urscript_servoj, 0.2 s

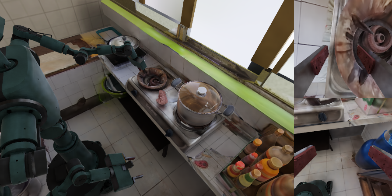R joints 70 -84 72 131 -18 -61 -157, 329 -425 145, 79 -1 -61, -3 -100 -3, 86. L joints -147 -112 93 -33 15 71 -37, 696 254 125, 37 -2 -93, 26 -96 12, 47. Camera 252 -697 963, 30 59 -75, 89 -46 -1
servoj([1.2193, -1.4607, 1.2501, 2.2852, -0.3210, -1.0603, -2.7353]) # right
rq_move(0) # right
servoj([-2.5633, -1.9481, 1.6314, -0.5727, 0.2637, 1.2405, -0.6523]) # left
rq_move(115) # left

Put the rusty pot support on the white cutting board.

servoj([-2.5897, -1.9399, 1.6419, -0.4977, 0.2482, 1.1916, -0.6696]) # left
rq_move(117) # left
